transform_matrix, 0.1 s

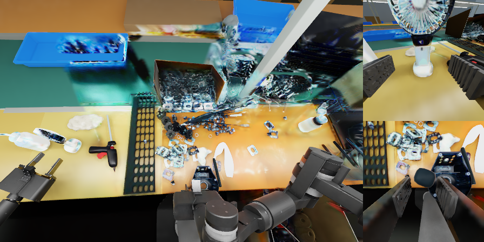R 301 48 142, 38 3 -93, -3 -100 -4, 36. L 439 614 90, 91 -33 -26, -34 -94 0, 76. Camera 323 120 735, 38 -7 -92, -5 -100 6
right matrix: 0.926 -0.029 0.378 0.301 -0.044 -0.999 0.030 0.048 0.376 -0.045 -0.926 0.142; gripper: 0.036
left matrix: 0.245 -0.341 0.908 0.439 -0.093 -0.940 -0.328 0.614 0.965 -0.004 -0.262 0.090; gripper: 0.076

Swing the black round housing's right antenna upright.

right matrix: 0.925 -0.030 0.378 0.323 -0.045 -0.999 0.031 0.046 0.377 -0.046 -0.925 0.147
left matrix: 0.246 -0.340 0.908 0.442 -0.096 -0.940 -0.327 0.614 0.965 -0.006 -0.264 0.091
